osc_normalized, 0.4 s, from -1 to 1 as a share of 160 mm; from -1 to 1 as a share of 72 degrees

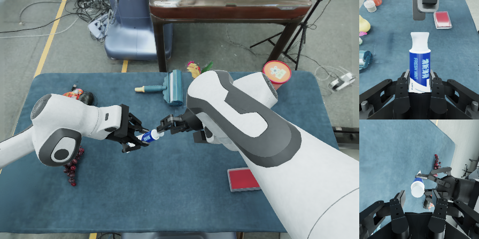R 477 4 252, -2 71 -71, -18 69 70, 51. L 479 88 175, 2 -64 -77, -100 -2 0, 33. Camera 239 -27 856, 41 -1 -91, -2 -100 0

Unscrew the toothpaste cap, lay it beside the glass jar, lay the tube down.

[-0.002, 0.105, -0.107, 0.000, 0.000, 0.000, -0.20, 0.000, 0.000, 0.000, 0.000, 0.000, 0.000, 0.99]
